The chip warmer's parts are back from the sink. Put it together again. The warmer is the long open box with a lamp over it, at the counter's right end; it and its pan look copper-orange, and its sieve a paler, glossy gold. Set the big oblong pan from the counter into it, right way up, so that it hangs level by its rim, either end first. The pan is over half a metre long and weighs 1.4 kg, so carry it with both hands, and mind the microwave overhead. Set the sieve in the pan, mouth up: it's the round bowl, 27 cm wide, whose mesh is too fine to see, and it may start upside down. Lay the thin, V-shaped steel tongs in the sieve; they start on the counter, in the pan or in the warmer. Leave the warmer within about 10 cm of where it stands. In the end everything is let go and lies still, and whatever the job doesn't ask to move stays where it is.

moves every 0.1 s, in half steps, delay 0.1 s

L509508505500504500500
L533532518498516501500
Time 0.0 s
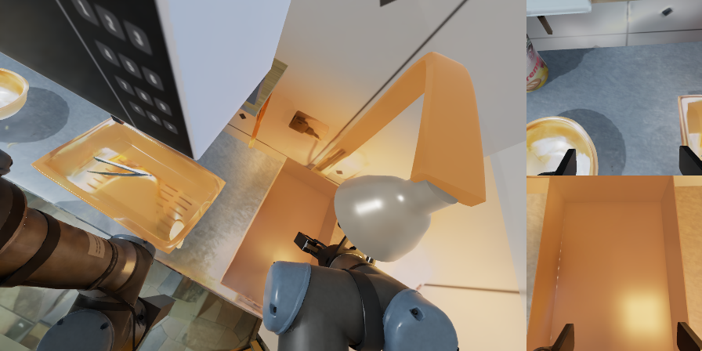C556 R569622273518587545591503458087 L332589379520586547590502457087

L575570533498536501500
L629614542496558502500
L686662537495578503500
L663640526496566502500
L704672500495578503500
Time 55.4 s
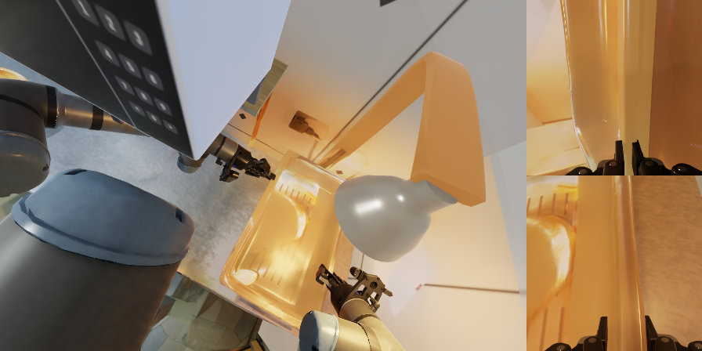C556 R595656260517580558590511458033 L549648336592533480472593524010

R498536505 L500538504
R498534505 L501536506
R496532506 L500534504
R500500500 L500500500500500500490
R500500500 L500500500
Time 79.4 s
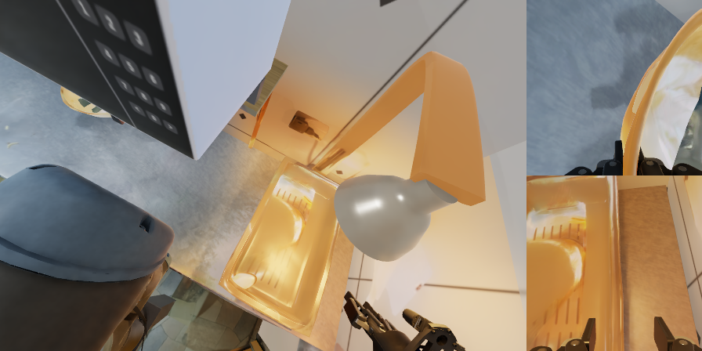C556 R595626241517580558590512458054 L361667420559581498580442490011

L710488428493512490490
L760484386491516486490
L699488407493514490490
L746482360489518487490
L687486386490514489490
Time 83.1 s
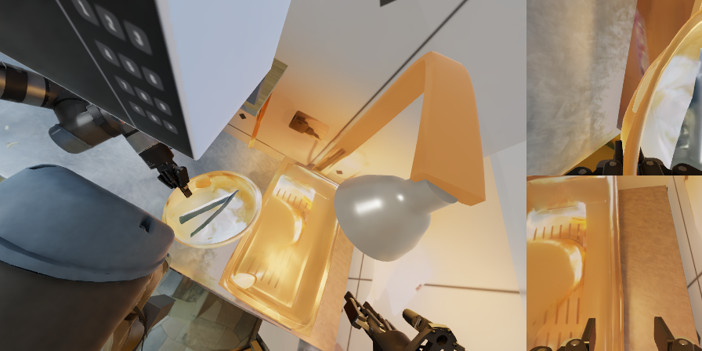C556 R595626241517580558590512458054 L485649311563560451559422480011

L704448486515496486490
L711446468515496484490
L708444449512496483490
L714440433510494480490
L704440420508494479490
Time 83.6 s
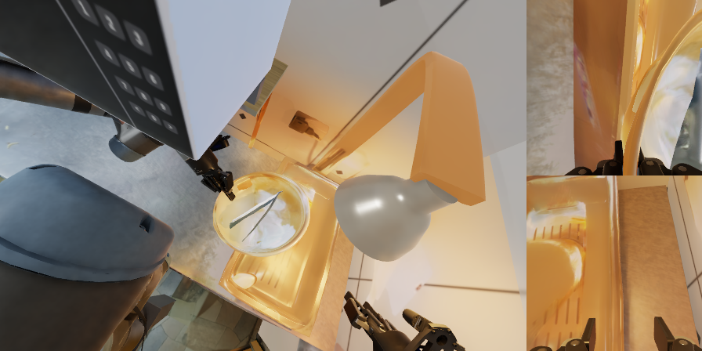C556 R595626241517580558590512458054 L515642308568559456554420475011

L675446421506494480490
L632458432504496485490
L585472455504498489490
L550482474501498493490
L525490488
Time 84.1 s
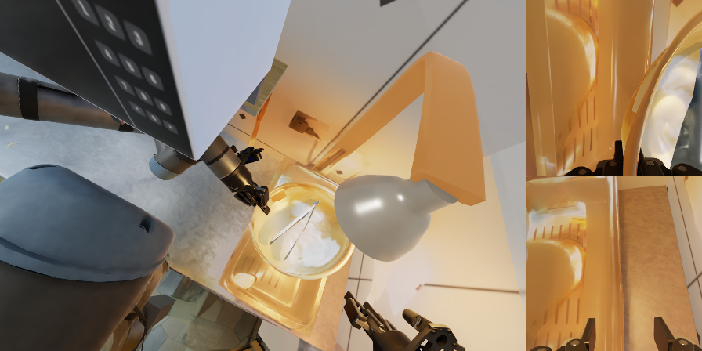C556 R595626241517580558590512458054 L539634298574554459547416474011

L512494497
L506498499
hold
hold
hold
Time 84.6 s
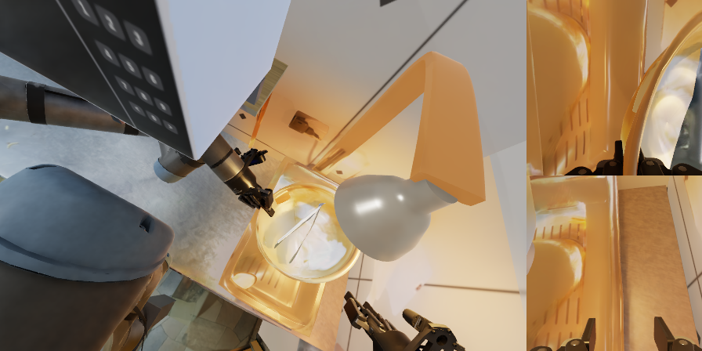C556 R595626241517580558590512458054 L542634296575553460546415474011

hold
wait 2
L501512502502490504490
L504524503503480505490
L505534502503472507490
L507538501505464511490
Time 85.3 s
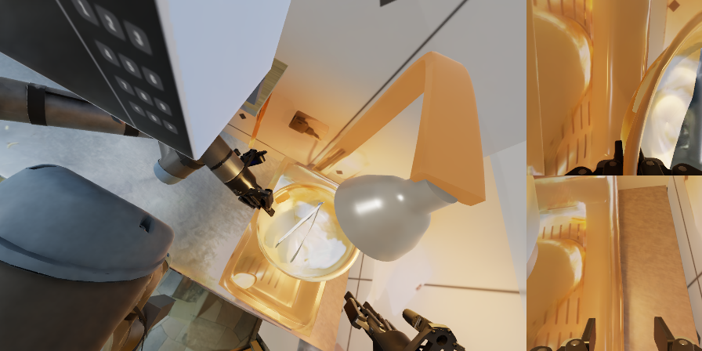C556 R595626241517580558590512458054 L542635297576554463548416476011

L508540503503460512490
L507538501503460512490
L509538500502458513490
L511540499502458514490
L511538499502462514490
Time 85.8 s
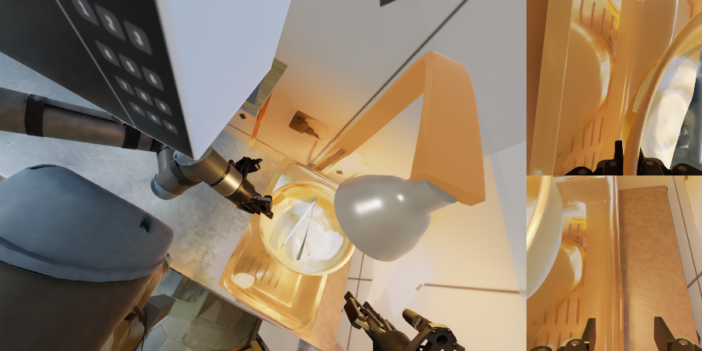C556 R595626241517580558590512458054 L544642297578560481558420486011

L510542497501460515490
L512542497501460515490
L512538497501462515490
L513540496499462516490
L515542495498460519490
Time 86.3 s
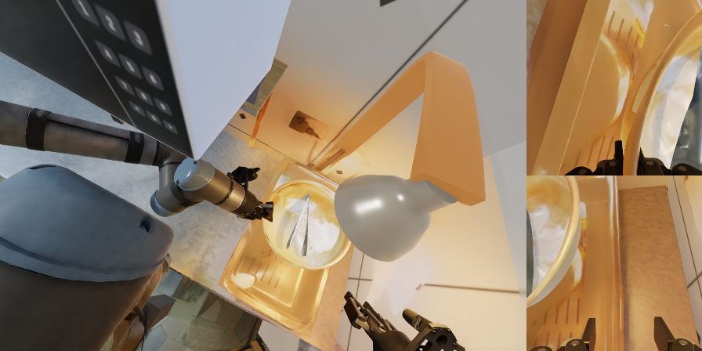C556 R595626241517580558590512458054 L545647297576565496565424497011

L513536496497464517490
L515538495495462518490
L517538494495462518490
L515534495496466515490
L517536494495466518490
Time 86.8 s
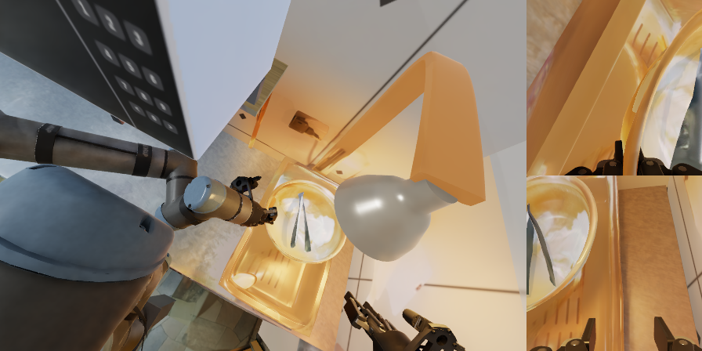C556 R595626241517580558590512458054 L547653296569572509571431512011

L520536495493464519490
L517530494494470516490
L518530496493468517490
L520530495491468518490
L518526496491472518490
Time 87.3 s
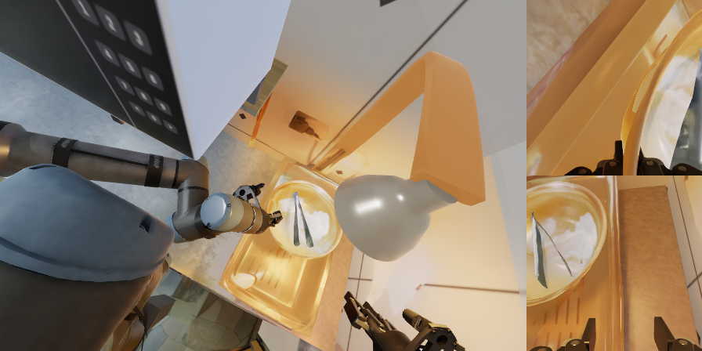C556 R595626241517580558590512458054 L550658296560578518574438526011

L514522498492476515490
L510516497494482512490
L505510497495488509490
L504506498498494505533
L502504499499496503533
